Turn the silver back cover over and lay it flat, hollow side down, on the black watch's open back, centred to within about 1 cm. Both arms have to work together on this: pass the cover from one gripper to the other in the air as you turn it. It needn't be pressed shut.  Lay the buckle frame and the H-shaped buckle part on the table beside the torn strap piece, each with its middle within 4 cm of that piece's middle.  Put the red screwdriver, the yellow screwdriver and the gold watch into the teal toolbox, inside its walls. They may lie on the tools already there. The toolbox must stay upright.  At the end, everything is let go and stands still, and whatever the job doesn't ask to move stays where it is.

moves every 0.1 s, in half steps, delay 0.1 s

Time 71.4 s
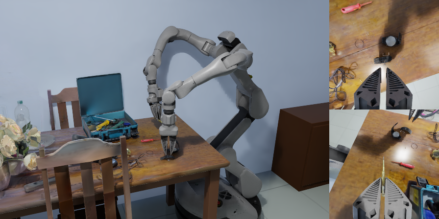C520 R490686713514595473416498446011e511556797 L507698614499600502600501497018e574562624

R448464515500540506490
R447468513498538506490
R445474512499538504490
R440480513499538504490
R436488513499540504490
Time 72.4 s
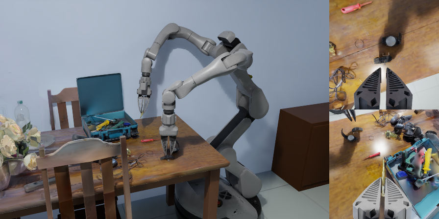C520 R462676718488595470401492514011e513553801 L507698614499600502600501497018e574562624

R440506519499538502490
R440506521501538504490
R444504520501538504490
R445504523501538503490
R439506527499538502490
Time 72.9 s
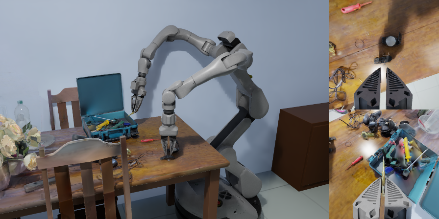C520 R448676722476594476413490547011e512557799 L507698614499600502600501497018e574562624

R436506532501540503490
R437506535501540503490
R439506536501538504490
R444508538501538504490
R449508537499538502490
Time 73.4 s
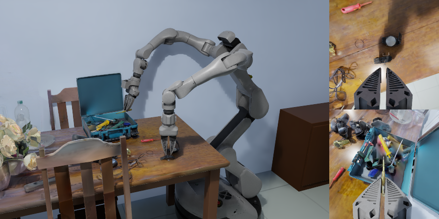C520 R432676730467593485435489575011e510562796 L507698614499600502600501497018e574562624

R452510534499538502490
R456514535501538504490
R456532533501528503490
R452546534501516503490
R463544527502508501490
